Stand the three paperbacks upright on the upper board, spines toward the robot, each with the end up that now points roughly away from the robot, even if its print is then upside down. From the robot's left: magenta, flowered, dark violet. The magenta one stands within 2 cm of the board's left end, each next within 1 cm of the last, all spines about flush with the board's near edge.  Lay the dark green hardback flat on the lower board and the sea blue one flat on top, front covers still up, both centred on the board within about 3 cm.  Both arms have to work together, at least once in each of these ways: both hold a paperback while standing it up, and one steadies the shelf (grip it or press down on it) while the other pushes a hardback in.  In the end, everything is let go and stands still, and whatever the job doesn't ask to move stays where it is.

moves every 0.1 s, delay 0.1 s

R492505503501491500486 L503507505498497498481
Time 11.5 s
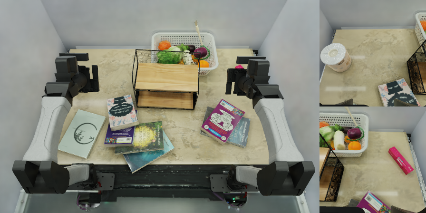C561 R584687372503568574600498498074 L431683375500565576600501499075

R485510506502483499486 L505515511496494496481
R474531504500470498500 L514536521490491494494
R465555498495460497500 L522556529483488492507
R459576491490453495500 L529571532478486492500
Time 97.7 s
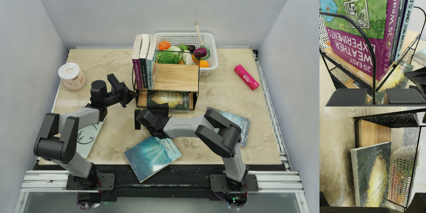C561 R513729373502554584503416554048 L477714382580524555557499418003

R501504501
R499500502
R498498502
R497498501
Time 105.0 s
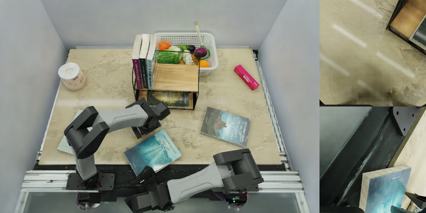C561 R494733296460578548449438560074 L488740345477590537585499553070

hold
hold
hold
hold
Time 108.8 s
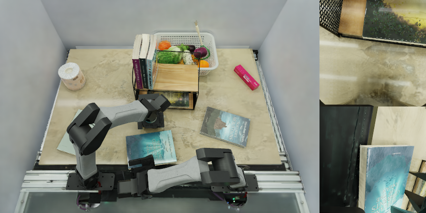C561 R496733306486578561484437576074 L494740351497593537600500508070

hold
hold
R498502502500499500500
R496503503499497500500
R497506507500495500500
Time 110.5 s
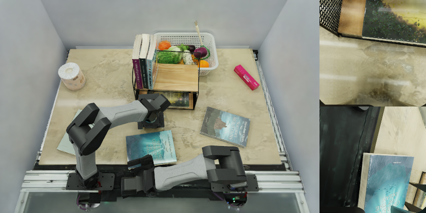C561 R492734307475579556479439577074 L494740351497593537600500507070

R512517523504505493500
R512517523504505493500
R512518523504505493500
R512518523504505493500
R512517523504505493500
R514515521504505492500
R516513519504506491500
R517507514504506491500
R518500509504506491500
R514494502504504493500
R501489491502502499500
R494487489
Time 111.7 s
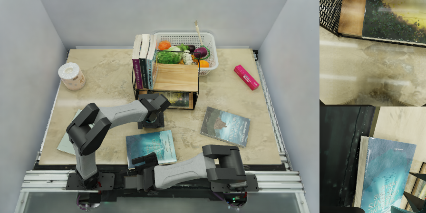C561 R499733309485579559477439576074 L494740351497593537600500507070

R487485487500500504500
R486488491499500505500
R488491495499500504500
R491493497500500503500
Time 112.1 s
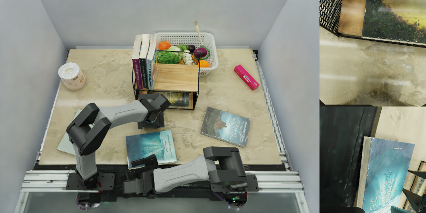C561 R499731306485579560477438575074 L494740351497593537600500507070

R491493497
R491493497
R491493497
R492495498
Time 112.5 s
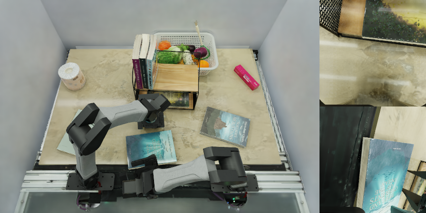C561 R498730306484578560478438575074 L494739351497593537600500507070

R495497499
hold
hold
hold
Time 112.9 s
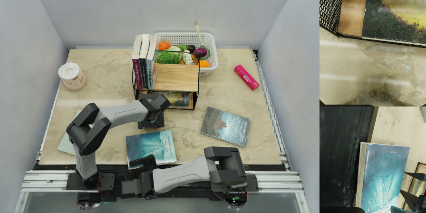C561 R497729306483578560479438575074 L494739351498593537600500507070

hold
R498502502 L499500499
R497504504500499500500 L498500497501498499500
R496507509 L496500493501497499500
R497511514 L493500490501495499500
R502513515 L489503487500494500500
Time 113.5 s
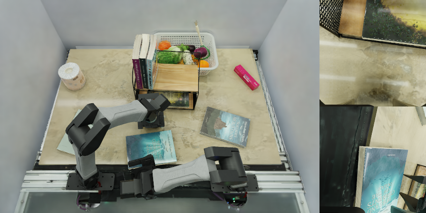C561 R494729306479578559481437575074 L494738351499593538600498509070

R508515517500500495500 L487505484500494501500
R512516513500500494500 L488507484500495502500
R513516509500500493500 L490506486500496502500
R513516506500499493500 L492506490500497502500
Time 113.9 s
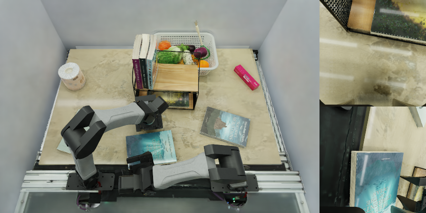C561 R493729309478577560482436575074 L492738348497593538599497513070

R513515505500500494500 L492506492
R513515505500500494500 L492506493
R513515505500500494500 L492506493
R510512505499500494500 L492506493
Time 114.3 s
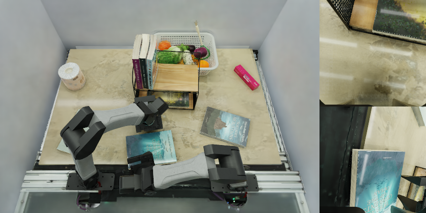C561 R494730309479577560481437575074 L492738347497592538599497515070

R506509503499500496500 L492506493
R503507501 L495504495
R502506499 L498502498
R501504498
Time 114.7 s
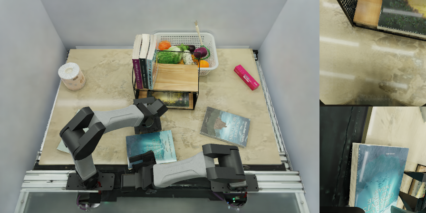C561 R496732311482578560479437575074 L490739346495593538599499515070

R500503499
R500501499
hold
hold
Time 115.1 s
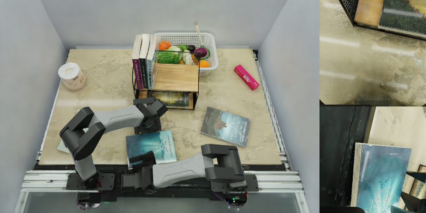C561 R496733310482578560478438575074 L490739346495593538599499516070

hold
R499501501
R498502502500500501500
R498505503
R499508504
R500511504
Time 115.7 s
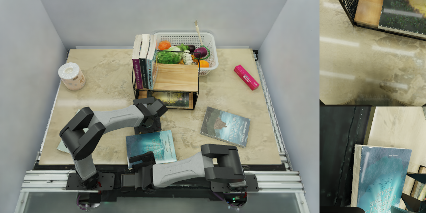C561 R495734311481578559479438575074 L490739346495592538599499516070

R501513504
R501511505
R502508506
R501504506
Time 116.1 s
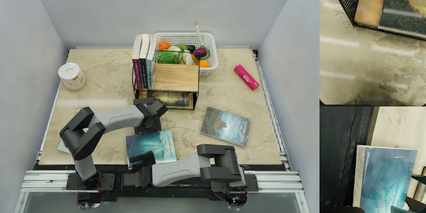C561 R495737312482578559479438576074 L490739346495592538599499516070

R501502505
R500501503
R500501502
hold
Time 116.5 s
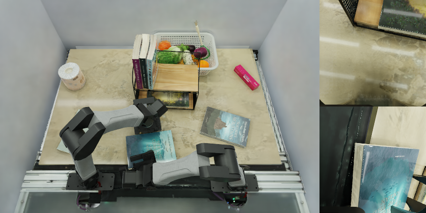C561 R496738313482578559479438575074 L490739346495592538599499516070

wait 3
R500499501502500500500 L500500498
R501498502503501500500 L500500496
R500493502508502502500 L501500494
R499488503514503504500 L502500493
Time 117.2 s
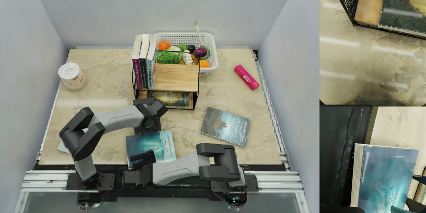C561 R495738313482578560479438575074 L490739345495592538599499515070

R499482503519503506500 L502500494
R499476505524503508500 L502500495
R499473506526503509500 L502501495
R500469508528503510500 L501501495
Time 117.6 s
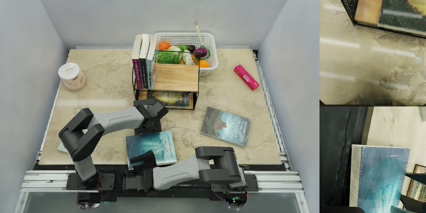C561 R495736313479570568482428567074 L490739344494592539599500515070

R500466510528503510500 L502501495
R501463510529504510500 L502501495
R502464511527505508487 L502502495
R503464511526505508487 L502502495
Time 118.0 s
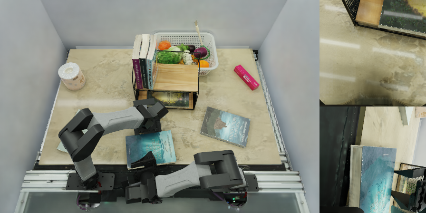C561 R495734311473556578487417555070 L490739345494591540599500516070

R503466513523505507482 L500500495497501500500
R504471511518505505491 L500499493496502500500
R504477507514504503480 L501491497496503499500
R502482504512503503494 L503482502496505498500
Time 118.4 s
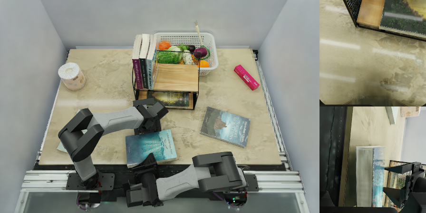C561 R495730313472544585492410544043 L490738345493591540599500516070

R502486502510503503460 L508474508498512489470
R502489501508502502470 L514467515502518479470
R501489501507502502476 L506469514507527472484
R500497498502500501481 L491479508511533473506
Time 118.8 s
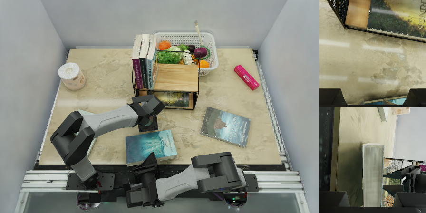C561 R496728314474537589494407537019 L495729347519589541597477504040

R501491498502500500481 L479488506515536479500
R503485498502500498481 L478491509520538482500
R503469498 L478486518528537486500
R500454498 L477482523533536489500
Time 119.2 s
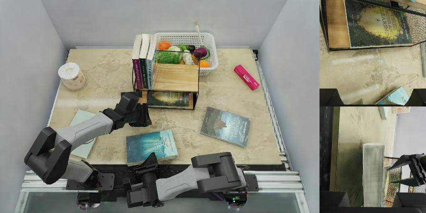C561 R497727314476537590492407536019 L489725351551572546586456473039

R495443503500499504490 L473479529538533493500
R489435508501500510490 L470477533542530496500
R495435530504505513490 L465476535544526500500
R505435550507510513490 L461476536545522503500
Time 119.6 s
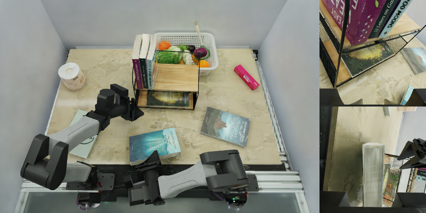C561 R500722315477543587486410541019 L481717362573544552567464435040

R520443564510514509490 L461484532537515506500
R534452567511516503490 L462494526528510507500
R534463549510512498490 L474503516516506506500
R527467531509509498490 L482505512509502505500
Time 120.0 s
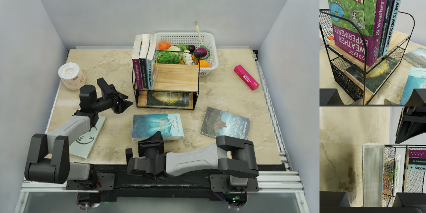C561 R506714338490540591501409541019 L469709372581524553556493418040

R514467514508505500490 L489505509505500504500
R505467505508503504490 L489505510504498503500
R502466502508502505490 L489505511503497503500
R502466502509502505490 L489506511502497503500
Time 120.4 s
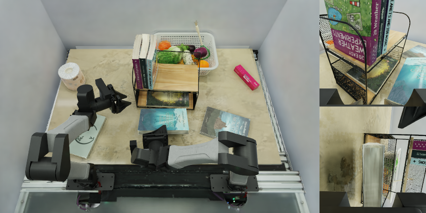C561 R509714340493541591497409541019 L469709372583523551553496416040

R502466502509502506490 L489507510502496503500
R503466502509503506490 L489506510502496503500
R504469502508503504490 L491504509502496503500
R504477502507503502490 L493503507501497502500
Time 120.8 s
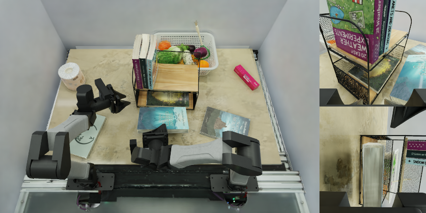C561 R509710340491539592500408539019 L467710373582524552554497416040

R503485502506503501490 L495501506501498502500
R501491501504502501490 L497500504
R499494501 L499498503
R498496500 L500497502
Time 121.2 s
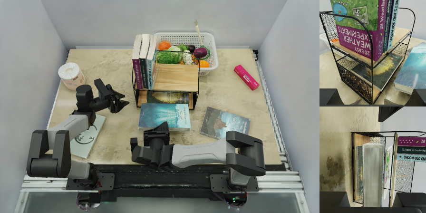C561 R510706341494534594501406534019 L466711374581525554556499417040

R497497500 L500497502
R497498500 L501497502
R497498500 L501497502
R497498500 L501498501
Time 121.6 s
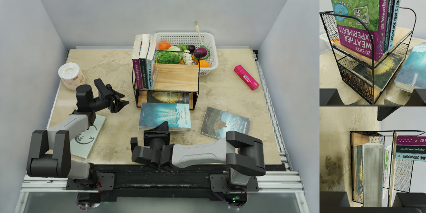C561 R511706341494533594501406533019 L466711374580525554556499417040

R497498500
R498499500
hold
hold
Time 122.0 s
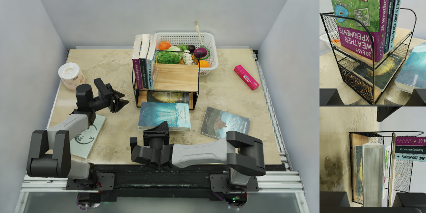C561 R510705341494533594502406533019 L466711374580525554556500417040

hold
R499500500 L503499504500499500500
R499501501 L505499508501498500500
R499502503 L512501514
R499504504500501499490 L521503517
R500506504 L526506517
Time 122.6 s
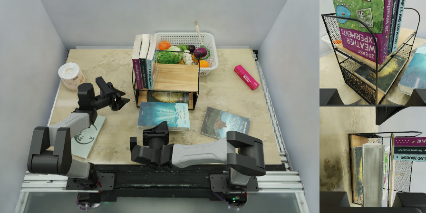C561 R509705341493533594504406533019 L468711377580524555557501418040

R500508505501501497490 L526509515
R500509507501501497490 L521508511498499498500
R502512508501501495490 L515506507497499498500
R503515513501501494490 L508502504498499499461
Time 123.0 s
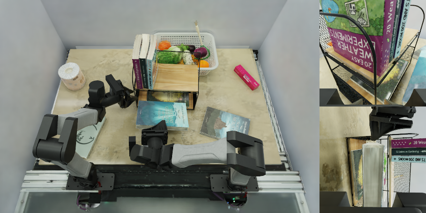C561 R508704342491531595508406532019 L476714382580525554556501417040

R502518517500500493490 L505499502499499499461
R505525526500500490490 L504498501500500499475
R507534532498499486490 L502499501
R510541536497498483490 L500498500
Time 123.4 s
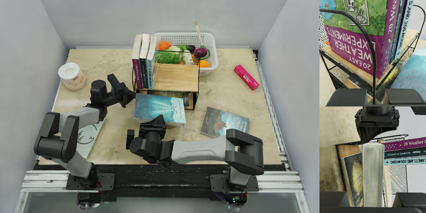C561 R505701350491525596518405526019 L477715382580525554556498417003

R510546538495497482490 L499498499
R513546540495498482490 L499497498
R510545537494497483490 L498497497
R507544530493495485490 L498497497
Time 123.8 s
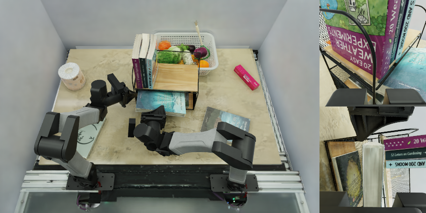C561 R507706361495524597514404525019 L477715382580525555557498418003

R505543528493495487490 L499497497
R503540526494495490490 L500497497
R502538525494495491490 L500497496
R501536524494495492490 L500497496
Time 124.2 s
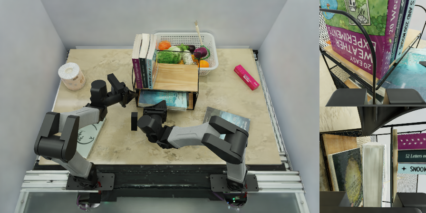C561 R510712372497526597509404526019 L477715382580525555557498418003

R500534524494495493490 L500497496
R499534520493495494531 L500497497
R498534516491495494531 L500497497
R496532509488495495528 L500497497
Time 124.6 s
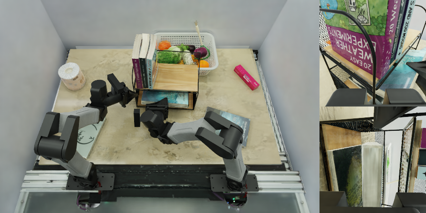C561 R512716378499528596505404528043 L477715382580525555557498418003

R495536503484494496507 L500497497
R496540499482494498500 L500497497
R496539497482495501500 L500497497
R495538494482496502500 L500497497
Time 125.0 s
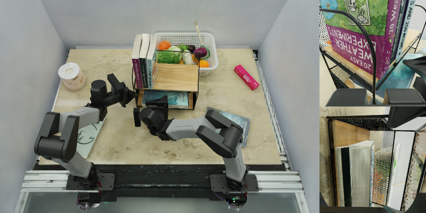C561 R512720377500539592498408539051 L477715382580525555557498418003

R494537492481496503500 L500497497
R494536490482497503500 L500497497
R494535489484497504500 L500497497
R494530486486498504500 L500497497
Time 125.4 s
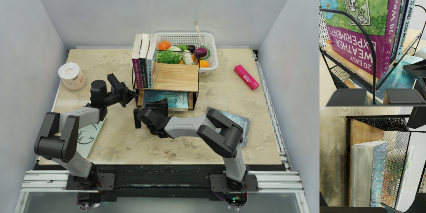C561 R512724376501549587496413549051 L477715382580525555557498418003

R495527482488498503500 L500497497
R496519478493500503500 L500497497
R496511475497501503500 L500497497
R495506473501502503500 L500497497
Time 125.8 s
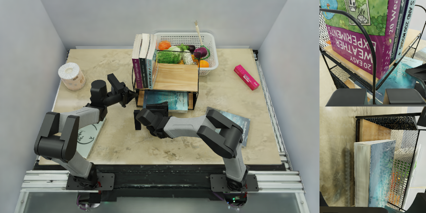C561 R512726371502553585498415553051 L477715382580525555557498418003

R495503474503504503500 L500497497
R497506479502503502500 L500497497
R498514484 L500497497
R500518490496500500500 L500497497
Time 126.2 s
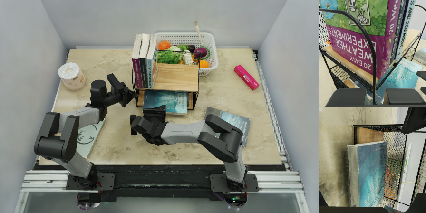C561 R509722366503546588501411546051 L477715382580525555557498418003

R501520493495499500500 L500497497
R500521494494498500500 L500497497
R499522494493498500500 L500497497
R498523493493497500500 L500497497
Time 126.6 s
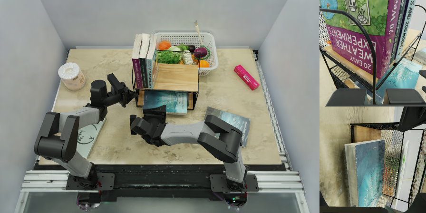C561 R510721365505544589502410544051 L477715382580525555557498418003

R498523494493497500500 L500497497
R498522494493497500500 L500497497
R499521494494497499500 L500497497
R500519495495498498500 L500497497
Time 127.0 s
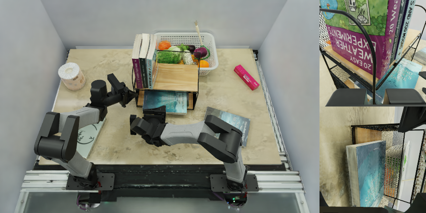C561 R509722365503546589505411546051 L477715382580525555557498418003

R502517496496498497500 L500497497
R504514497497499496500 L500497497
R505510498498500497500 L500497497
R504505499 L500497497
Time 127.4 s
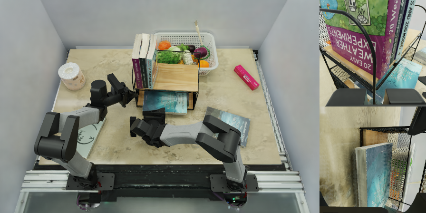C561 R509726364502550587503413550051 L477715382580525555557498418003

R503501500 L500497497
L500497497
L500497497
L500497497
R501499503 L500497497
R500499505501499500500 L500497497
R500499510 L500497497
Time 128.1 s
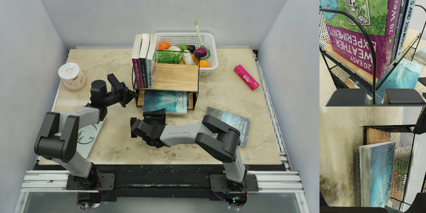C561 R509726364502550587502413550051 L477715382580525555557498418003

R500500514 L500497497
R502500519 L500497497
R504500523500500497500 L500497497
R502498524 L500497497
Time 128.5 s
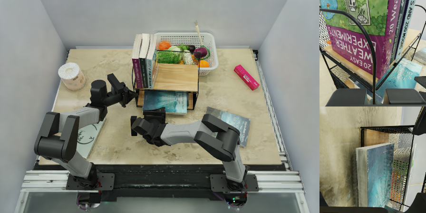C561 R509727367502549587502413549051 L477715382580525555557498418003

R499495526 L500497497
R496490527 L500497497
R493486529 L500497497
R492484531502499503500 L500497497
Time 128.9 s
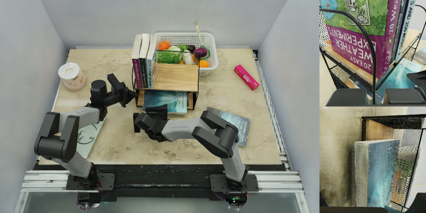C561 R512730372504552585498415552051 L477715382580525555557498418003

R492481533503500503500 L500497497
R494480530504501503500 L500497497
R494480527504501503500 L500497497
R493480521505500503500 L500497497
